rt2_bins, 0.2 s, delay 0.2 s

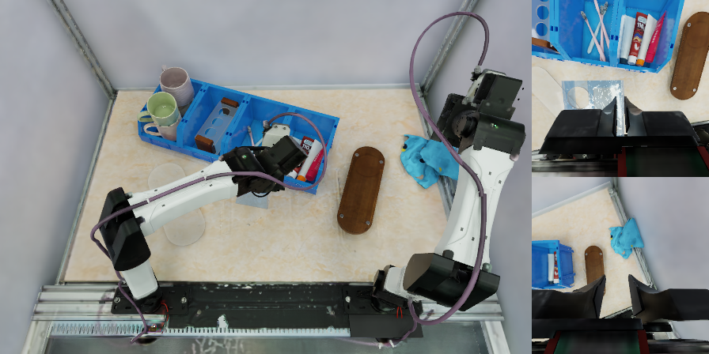R 309 -431 316, 67 -27 -69, -38 -92 0, 47. L 276 -19 185, 65 -11 -75, -19 -98 -2, 11. Camera -159 -26 964, 49 2 -87, 0 -100 -3

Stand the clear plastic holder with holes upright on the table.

0 128 128 128 128 128 128 118 123 113 119 127 128 129 255
